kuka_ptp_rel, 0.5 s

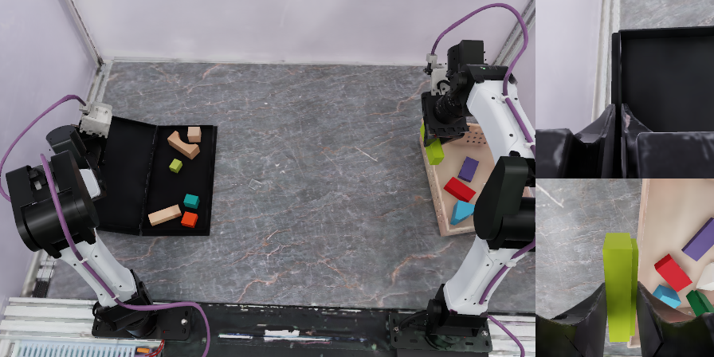R joints -1 105 91 -56 -2 -7, 390 -308 146, 34 3 -94, 10 -99 1, 23. L joints 27 102 39 41 14 32, 413 490 81, 91 19 -36, 3 -91 -41, 3. Camera -184 24 955, 50 3 -87, 4 -100 -1

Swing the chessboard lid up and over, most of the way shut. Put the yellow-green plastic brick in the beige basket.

R: PTP_REL {A1 -6.40, A2 5.89, A3 -0.54, A4 6.22, A5 2.33, A6 5.87}
R: GRIP(21.4)
L: PTP_REL {A1 -3.62, A2 -2.87, A3 -1.31, A4 0.17, A5 -5.55, A6 4.82}
L: GRIP(0.7)
